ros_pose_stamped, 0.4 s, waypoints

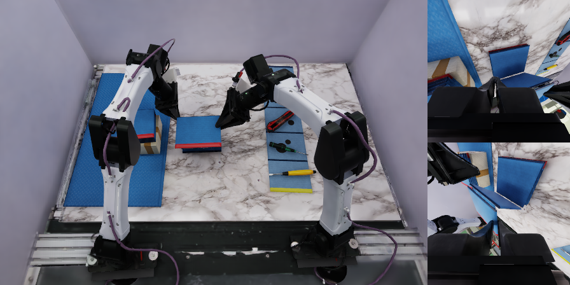R 367 -11 160, 3 73 -68, -3 -68 -73, 9. L 444 141 109, 7 -37 -93, -8 -93 36, 0. Camera -94 40 851, 49 -3 -87, -6 -100 0
right_pose: {position: {x: 0.3673, y: -0.0108, z: 0.1602}, orientation: {x: -0.916, y: 0.023, z: -0.008, w: 0.400}}
right_gripper: {position: 0.0092}
left_pose: {position: {x: 0.4439, y: 0.1406, z: 0.1092}, orientation: {x: 0.981, y: -0.031, z: 0.043, w: 0.186}}
left_gripper: {position: 0.0000}

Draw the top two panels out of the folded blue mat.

right_gripper: {position: 0.0000}
left_pose: {position: {x: 0.4465, y: 0.1139, z: 0.0489}, orientation: {x: 0.981, y: -0.033, z: 0.040, w: 0.185}}
